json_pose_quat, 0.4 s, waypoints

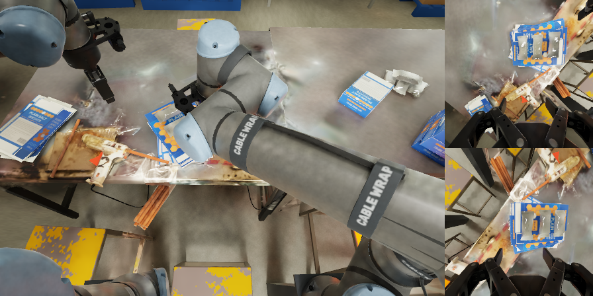R 496 25 205, 16 11 -98, 81 55 19, 88. L 531 307 302, 10 7 -99, -82 -56 -12, 87. Camera 77 -4 744, 51 -2 -86, -2 -100 1
{"right": {"position": [0.496, 0.025, 0.205], "rotation": [0.045, 0.465, 0.880, 0.084], "gripper": 0.088}, "left": {"position": [0.531, 0.307, 0.302], "rotation": [0.053, -0.883, 0.465, -0.027], "gripper": 0.087}}

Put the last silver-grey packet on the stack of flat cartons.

{"done": true}
